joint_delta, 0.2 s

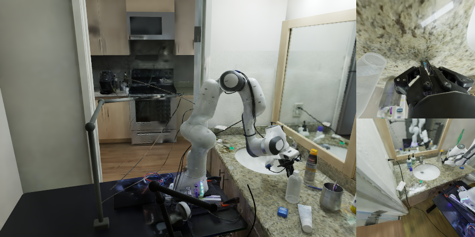R joints 14 18 -39 -144 -47 187 66, 510 -191 18, 36 -26 -90, 65 76 3, 16. Camera -408 -1120 744, 25 92 -30, 97 -26 0

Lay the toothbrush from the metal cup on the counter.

R518534469527501509503484
